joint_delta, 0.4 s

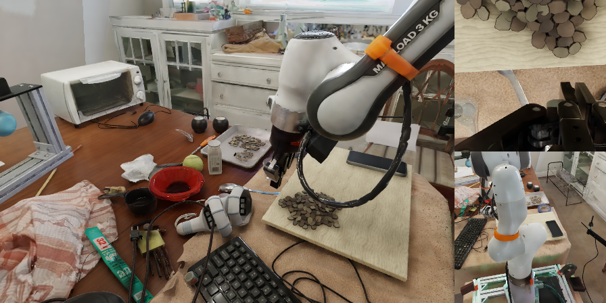R joints 19 16 -16 -132 2 154 8, 561 20 98, 12 -5 -99, 10 99 -3, 8. Camera 382 535 501, 46 -73 -51, -85 -53 0

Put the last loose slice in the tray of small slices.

R437584519628542486410493
